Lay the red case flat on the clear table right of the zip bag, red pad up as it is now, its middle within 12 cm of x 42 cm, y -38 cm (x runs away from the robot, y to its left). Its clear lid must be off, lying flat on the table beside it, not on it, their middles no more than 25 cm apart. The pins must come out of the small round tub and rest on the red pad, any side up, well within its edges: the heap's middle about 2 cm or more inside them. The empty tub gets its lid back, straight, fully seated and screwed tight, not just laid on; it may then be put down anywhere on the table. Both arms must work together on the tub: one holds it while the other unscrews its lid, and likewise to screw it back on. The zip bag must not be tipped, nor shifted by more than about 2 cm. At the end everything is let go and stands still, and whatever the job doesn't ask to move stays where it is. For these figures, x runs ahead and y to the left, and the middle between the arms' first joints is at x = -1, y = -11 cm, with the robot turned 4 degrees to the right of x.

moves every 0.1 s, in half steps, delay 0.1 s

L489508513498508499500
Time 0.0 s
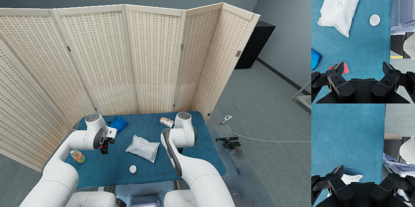C545 R539713352502600495506495400085e543625237 L418712351500600500498500400085e418626233

L479518525497518496500
L463532544496532496500
L449546562494540495500
L453544559491536496500
L452550566490538497500
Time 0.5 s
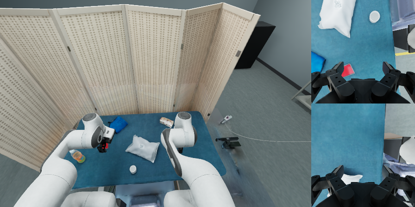C545 R539713352502600495506495400085e543625237 L414714355503600501484501401085e417624238

L452550570490542497500
L461542561492536498500
L456544563490538497500
L451546567490542497500
L456540558492536498500
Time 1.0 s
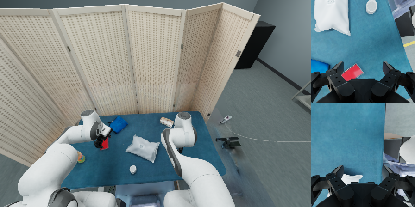C545 R539713352502600495506495400085e543625237 L406722366506600496460499409085e414619256

L453546564492538498500
L451550567492542498500
L460542558493536496500
L456546563493538496500
L455550569492540494500
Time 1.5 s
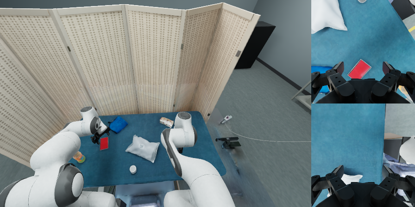C545 R539713352502600495506495400085e543625237 L398728374506599492441497419085e412618271

L463546562494536495500
L461552565493536492500
L462558568493538492500
L465554561493534492500
L462560564493534492500
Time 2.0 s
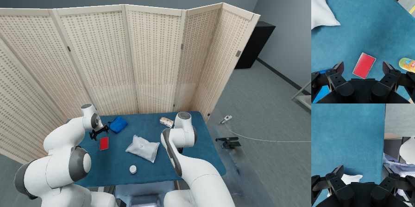C545 R539713352502600495506495400085e543625237 L389736384506599486422496438085e412620289

L459566565493536492500
L461566561493534492500
L459574560493534492500
L459582560493532492500
L460588558495532491500
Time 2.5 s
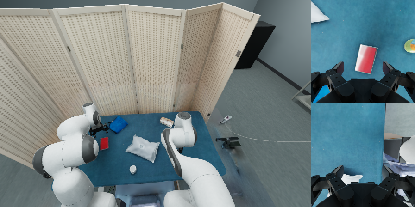C545 R539713352502600495506495400085e543625237 L382745393505598482411496455085e412625304

L472570547496524494500
L479576543496520494500
L483580539497518492500
L486586538497518492500
L487576531499514493500
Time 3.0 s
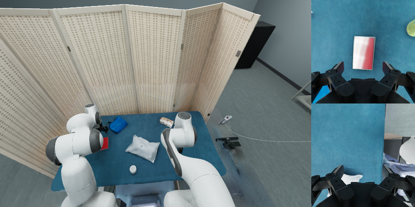C545 R539713352502600495506495400085e543625237 L377759399504598478404497471085e410634318

L492574525499508493500
L497566521501504494500
L501558516
L502552514
L503544513
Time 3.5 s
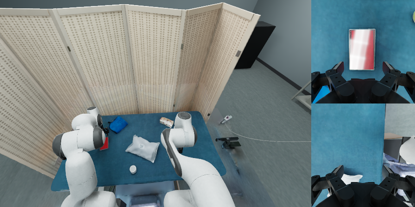C545 R539713352502600495506495400085e543625237 L375769401504597477403498474085e409639324

L502538510
L502534510
L502532510
L502532510
L504534511
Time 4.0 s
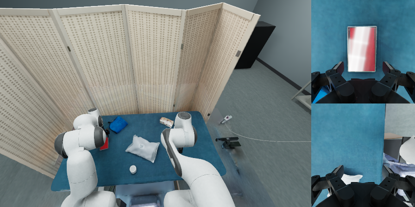C545 R539713352502600495506495400085e543625237 L375774401504597478403498474085e409642327

L504528511
L504524511
L504518511
L502514510
L502514510
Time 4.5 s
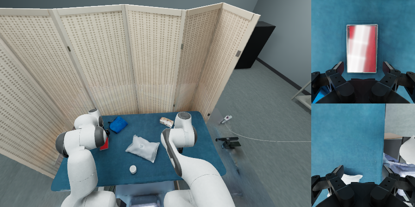C545 R539713352502600495506495400085e543625237 L375776402504597477403498474085e409643328

L503514508
L501514507
L502510505
L501506503
hold
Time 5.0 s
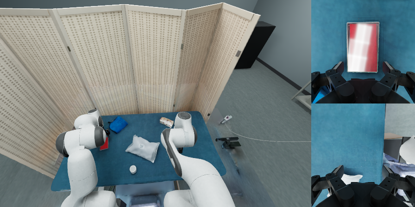C545 R539713352502600495506495400085e543625237 L375778403506597478403500474085e408644329

hold
L500496500
L501496498
L501496498
L501498498
L501498498
L501498498
L501498498
L501498498
L501498498
L501498498
L501498498
L501498498
L501498498
L501498498
L501498498
L501506498
L501512498500502500500
L500518500
L500524500
L500530500
L499536502
L499536502
L498530504
